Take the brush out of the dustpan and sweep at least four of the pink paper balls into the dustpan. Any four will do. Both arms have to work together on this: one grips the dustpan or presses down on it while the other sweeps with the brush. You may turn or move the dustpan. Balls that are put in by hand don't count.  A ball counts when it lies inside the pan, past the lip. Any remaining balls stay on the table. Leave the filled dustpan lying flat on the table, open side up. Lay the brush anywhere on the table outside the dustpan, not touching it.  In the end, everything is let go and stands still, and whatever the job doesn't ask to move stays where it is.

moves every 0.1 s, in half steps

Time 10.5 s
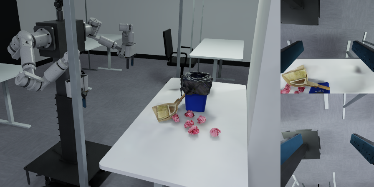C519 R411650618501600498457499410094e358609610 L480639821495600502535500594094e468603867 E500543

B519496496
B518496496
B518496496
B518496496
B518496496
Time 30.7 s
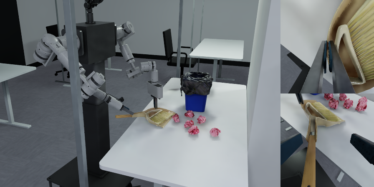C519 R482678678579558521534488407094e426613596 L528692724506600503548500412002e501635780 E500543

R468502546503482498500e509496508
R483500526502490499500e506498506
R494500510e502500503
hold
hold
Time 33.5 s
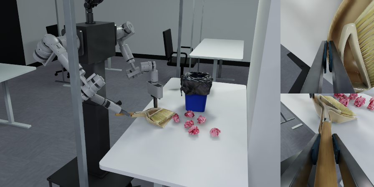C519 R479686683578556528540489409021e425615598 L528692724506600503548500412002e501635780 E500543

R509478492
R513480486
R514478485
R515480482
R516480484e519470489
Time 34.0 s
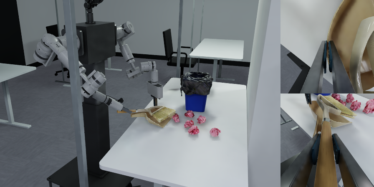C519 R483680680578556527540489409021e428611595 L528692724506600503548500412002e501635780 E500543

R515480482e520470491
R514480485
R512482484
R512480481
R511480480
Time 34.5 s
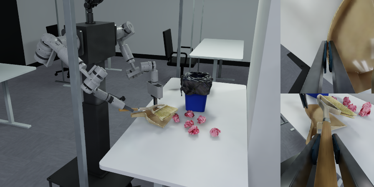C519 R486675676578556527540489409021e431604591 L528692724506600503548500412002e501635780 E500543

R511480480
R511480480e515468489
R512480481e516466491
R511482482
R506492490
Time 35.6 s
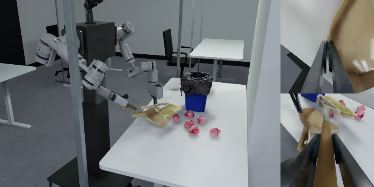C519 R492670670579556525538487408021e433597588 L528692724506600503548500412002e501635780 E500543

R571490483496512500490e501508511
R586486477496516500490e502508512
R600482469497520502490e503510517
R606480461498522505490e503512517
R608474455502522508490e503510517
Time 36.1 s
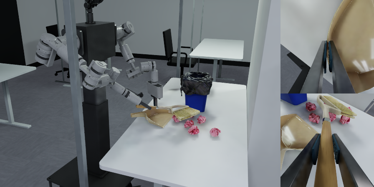C519 R515666663581558511525484404021e434599591 L528692724506600503548500412002e501635780 E500543

R607474449506524510490e504510519
R602474445510524513490e506510519
R594474442515520514490e505508518
R586474440521520513490e506506515
R578474442526518513490e507504517
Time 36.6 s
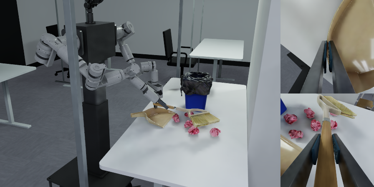C519 R543658647574568502505498400021e435601596 L528692724506600503548500412002e501635780 E500543

R570476444527516510490e507504517
R560476448528514509490e508502514
R551478453529512507490e507500512
R543480458527512503490e506500510
R534484462524510502490e505500509
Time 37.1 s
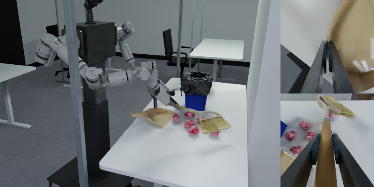C519 R557653633570571511493522403021e437601599 L528692724506600503548500412002e501635780 E500543

R526486469522508502490e504500507
R520490479516506500490e503500505
R512494489509502500490e502500503
R505496497e500500500
hold
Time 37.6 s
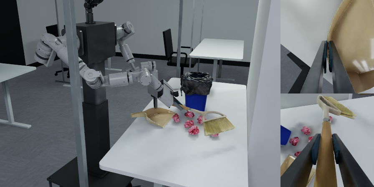C519 R560651629570570516490531405021e438601600 L528692724506600503548500412002e501635780 E500543

hold
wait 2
R501512502 L500500500
R501524502 L501498502500502500498
R499530503 L502496503497504499498
R500528504499500498490 L503496501
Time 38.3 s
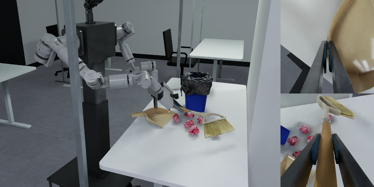C519 R561656629570569516490531405021e437603601 L528691724506600503547499412002e501635781 E500543

R500528504 L504498502497502499498
R502528503 L502496503496502498498
R502528503 L502496503
R501520502499500498490 L501498502499502498498
R500520500 L505500504497506499498
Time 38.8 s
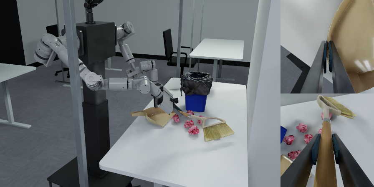C519 R561662630571569515491531405021e436605604 L529691725508600501545497411002e501636783 E500543

R500526500 L507500508498508501498
R501528502 L507500508500508500498
R499528503 L508500507499508498498
R498528501 L508500507499508498498
R495506503509500504490 L511500512500512500498
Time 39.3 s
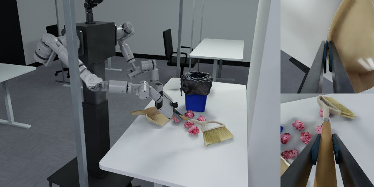C519 R560669631570569516491531405021e436607605 L531691727508600500538497408002e502636786 E500543

R490484506516500507490 L518500515500516500498
R490474506518500508490 L521500516500516500498
R494486501510500506490 L512498509500508500498
R495484503509500504490 L512498509500510500498
R490478506515500506490 L516500512498516501498
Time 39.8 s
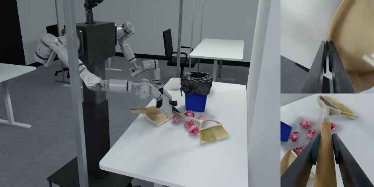C519 R558665633566571525489542410021e436606604 L534691730507600499526497403002e506635790 E500543

R490474506518500508490 L520500514500516500498
R495484503510500506490 L512500509500510500498
R492494509 L510500506500506500498
R482500517500498500490 L510500506500508500498
R479502519 L511498507500510500498
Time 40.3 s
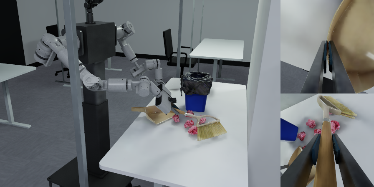C519 R556661635565570530488548413021e436605602 L537691732507600497517496402002e508634793 E500543

R479502519 L513498507500510500498
R481502520 L513500507500510500498
R486502512 L509500504500508500498
R485502513500498500490 L509500504500508500498
R482500517 L510500506500508500498
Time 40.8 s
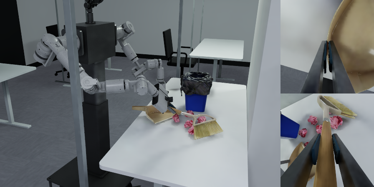C519 R551661640564570531489548413021e432609600 L541691734507600497508496400002e511632796 E500543

R479502519 L512500505500510500498
R479502519 L512498505500510500498
R480502518500498500490 L513498507500510500498
R486500512 L509500504500506500498
R486500512 L509500504500506500498
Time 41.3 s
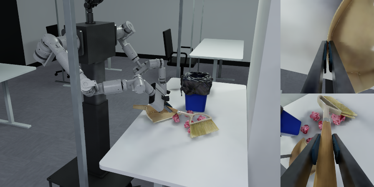C519 R546661644564570531490548413021e429612599 L543691735506600496500496400002e513631797 E500543

R482498517501498502490 L512502505503510501498
R479498519 L515502506503512501498
R479498519503498501490 L515500503502512499498
R480498518 L514500504502510499498
R479498516504498502490 L506502503503504501498
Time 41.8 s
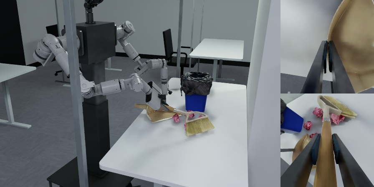C519 R541660649563570534490550414021e427614598 L547691736506600497492498400002e515629797 E500543

R480496518505498504490 L501502502504500500498
R480496518 L500502500
R479494519505498502490 L500504500503500501498
R483496514
R483498514504500502490
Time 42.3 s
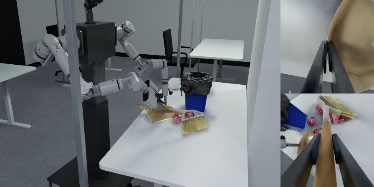C519 R536659653561570537491553416021e425615597 L548692736506600499492500400002e516629796 E500543

R480498518
R479498519504498502490
R478498517
R483496514
R484498516503498501490
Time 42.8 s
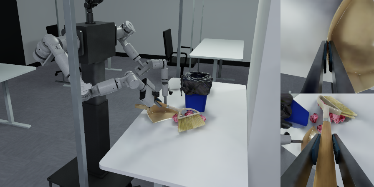C519 R531658658560570540490555417021e423617597 L548692736506600499492500400002e516629796 E500543

R480498518504498502490
R479496519504500502490
R480496518504500502490
R484498516
R484498516504498502490
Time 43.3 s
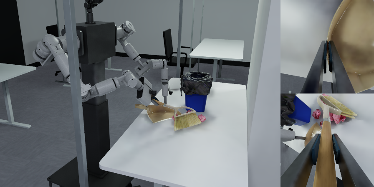C519 R526657663558570542490558419021e422619597 L548692736506600499492500400002e516629796 E500543

R480496518
R479496519504498502490
R480496521506498503490
R487496514
R487498514
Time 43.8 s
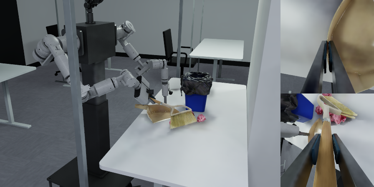C519 R522656668556569546489561421021e420620597 L548692736506600499492500400002e516629796 E500543

R482498517503500501490
R480498521504498502490
R480498521504498502490
R484498516
R484496516504500502490
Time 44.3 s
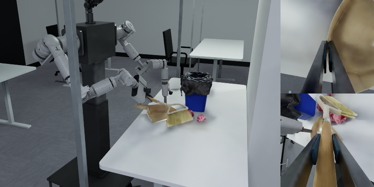C519 R517655672554569548489563423021e419621598 L548692736506600499492500400002e516629796 E500543

R483496519505500504490
R482496521506500503490
R482494521506498503490
R488496511
R491488508505500504490
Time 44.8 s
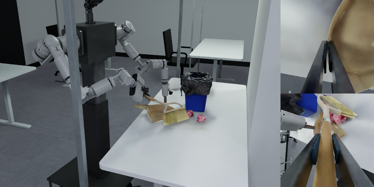C519 R513654677552568552487566426021e418622598 L548692736506600499492500400002e516629796 E500543

R490480510510500506490
R491478512510500506490
R490476510511500507490
R492484507507498505490
R488490511510500506490
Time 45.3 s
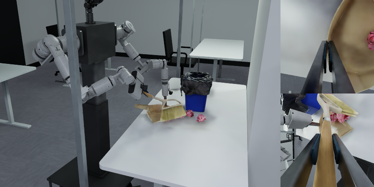C519 R510649680548566558484571432021e419622598 L548692736506600499492500400002e516629796 E500543

R483492519515500510490
R491494512510500506490
R492498514510500506490
R486498520517500509490
R488498516513498507490
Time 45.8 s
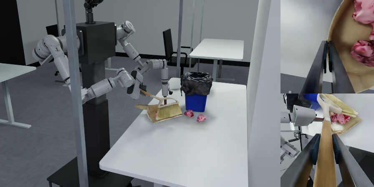C519 R507648684543562566479578441021e417624599 L548692736506600499492500400002e516629796 E500543

R491500512
R490502515501500502490
R494500510
R498500504
R506498490
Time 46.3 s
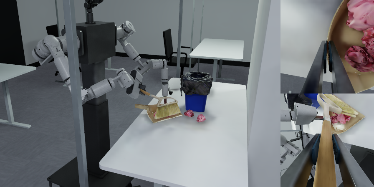C519 R506648686542561567478578442021e417624600 L548692736506600499492500400002e516629796 E500543

R512494480496500498490
R512492477494500497490
R513492479
R510486485496500498490
R507480489495500496490
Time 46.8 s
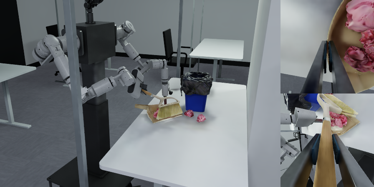C519 R508646681544563564480577439021e419622598 L548692736506600499492500400002e516629796 E500543

R506476490495500496490
R504478491495500498490
R505482493
R505484493496500498490
R503486494
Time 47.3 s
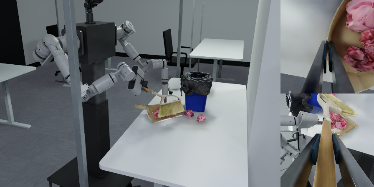C519 R509641679545564562481575436021e421619596 L548692736506600499492500400002e516629796 E500543

R502488496496500498490
R502488499
R502488499
R501490497497500499490
R499490498
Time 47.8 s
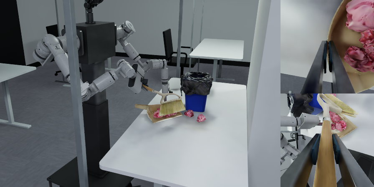C519 R510638678546565560481573435021e423617596 L548692736506600499492500400002e516629796 E500543

R500490500498500497490
R502492499
R502494499
R500494500497500499490
R499494498
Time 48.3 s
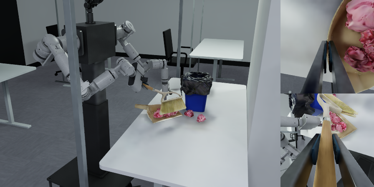C519 R510636678547565559482573434021e424616596 L548692736506600499492500400002e516629796 E500543

R500494500
R500496500
R500496500
R502496499
R502496499497500499490e504488491
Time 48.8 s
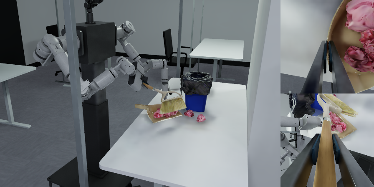C519 R510634678547566559483572433021e425615595 L548692736506600499492500400002e516629796 E500543

R500496500e506488490
R499494498
R501496497
R502496499
R500496500
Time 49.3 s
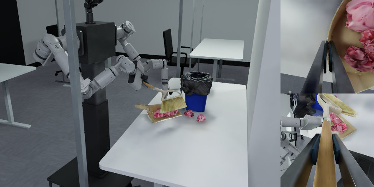C519 R510633678547566558483572433021e426613594 L548692736506600499492500400002e516629796 E500543

hold
hold
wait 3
R506506494498500497490e497502499
R521526481492504491490e487512498
R539556464486506483490e474524499
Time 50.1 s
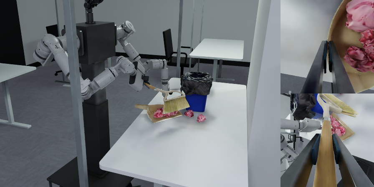C519 R513634676550565556485571431021e425614594 L548692736506600499492500400002e516629796 E500543

R548582447477508476490e461536499
R548602431470508471490e449544499
R539614423460502465490e440546499
R525624419453498465490e431548500
R506622425448492465490e428546502
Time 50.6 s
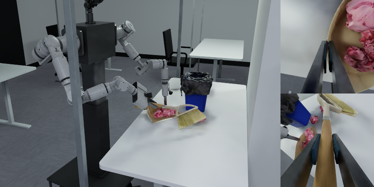C519 R524663656572561532504543410021e409626594 L548692736506600499492500400002e516629796 E500543

R486616439444484465490e426542503
R469606458443478468490e427536505
R456592479445474471490e430530505
R449576495451474475490e437524506
R448560506461474480490e446518505
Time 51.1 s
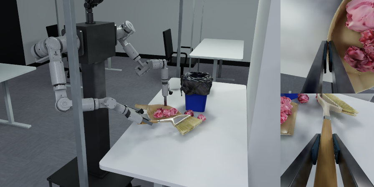C519 R515688649583552521530491405021e392634595 L548692736506600499492500400002e516629796 E500543

R456546511472478486490e458512503
R473526509483488491490e476506502
R489510504494496497490e492502502
hold
hold
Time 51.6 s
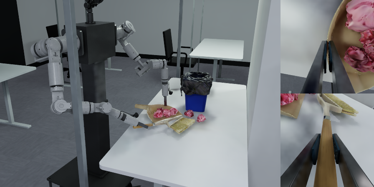C519 R509693651583551522537479409021e386636595 L548692736506600499492500400002e516629796 E500543

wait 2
R500512500
R500524500
R499528498
R500524500
R501518502
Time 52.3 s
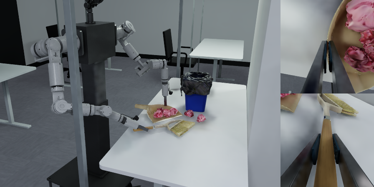C519 R509698650583551522537479409021e387636597 L548692736506600499492500400002e516629796 E500543

R500510500500498500514 L499500498502500499514
R500502500500498500513 L500500500502500499513
R502500499500500500510 L500500500500500500508
hold
hold
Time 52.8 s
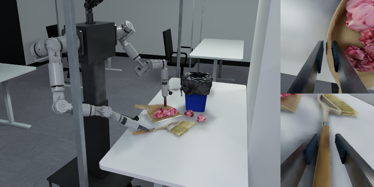C519 R510699651583550523537480410033e387636597 L547692736506600500492500400015e516629796 E500543

hold
R500490500500500500513 L500488500
R500476500500500500513 L500476500
R500472500500500500506 L500472500
R499472498 L500472500
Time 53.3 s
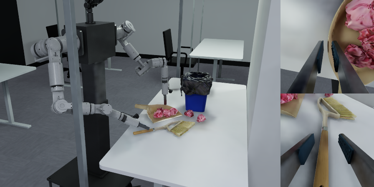C519 R510694651583550523537480410046e387636595 L547688736506600501492501400015e517628795 E500543

R499472498 L499472498
R500476500 L500474500
R500476500500500500528 L502474499500500500540
R500472500500500500528 L502472499500500500540
R501472497500500500518 L500470500500500500531
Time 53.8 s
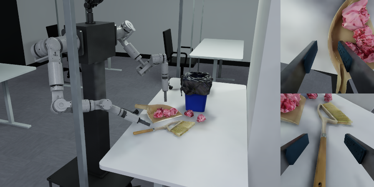C519 R510687651583550523537479410072e387634593 L547681736506600501492501400045e519626794 E500543

R501472497500500500505 L499472498500500500518
R500472500 L499472498
R500474500 L500474500
R500486500 L500486500
L502496499
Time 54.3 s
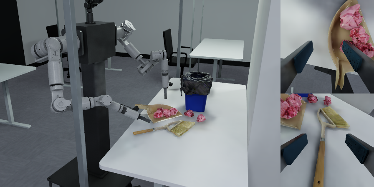C519 R510682651583550523538479410074e388633591 L547675736506600501492501400056e521625792 E500543

hold
hold
hold
hold
hold
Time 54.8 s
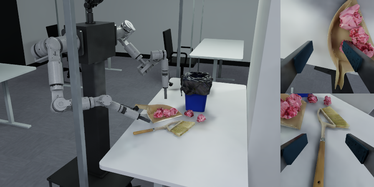C519 R509682651583550523538479410074e388633591 L547675736506600501492501400056e521624792 E500543

hold
hold
hold
hold
hold
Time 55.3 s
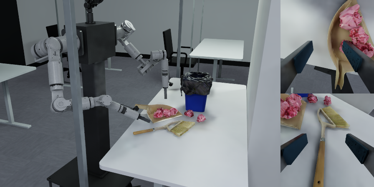C519 R509682651583550523538479410074e388633591 L547675736506600501492501400056e521624792 E500543

hold
hold
hold
hold
hold
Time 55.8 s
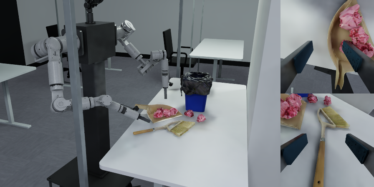C519 R509682651583550523538479410074e388633591 L547675736506600501492501400056e521624792 E500543

done
